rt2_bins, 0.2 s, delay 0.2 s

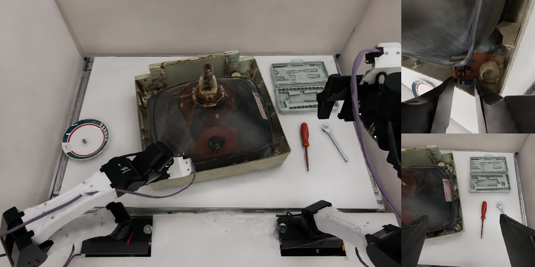R 204 -268 462, 93 4 -36, 5 -100 2, 91. L 173 193 126, 51 -21 -83, -85 -23 -46, 29. Camera -172 37 964, 48 1 -87, 0 -100 -1

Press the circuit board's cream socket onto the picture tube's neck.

0 128 128 128 128 128 128 1 129 128 125 127 128 130 170
